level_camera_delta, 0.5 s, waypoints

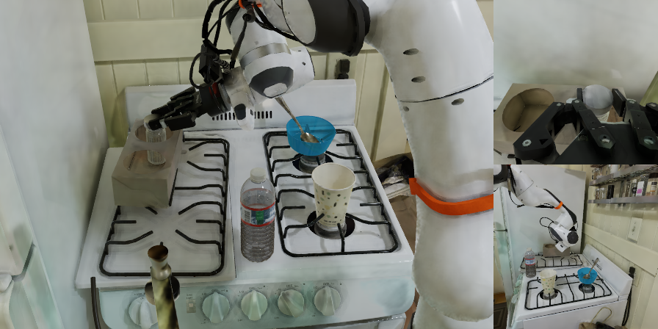R -196 569 984, -94 35 -3, -2 2 100, 44. Camera 759, 0 57 82, 100 0 0

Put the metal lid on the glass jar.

R499504500499500499460
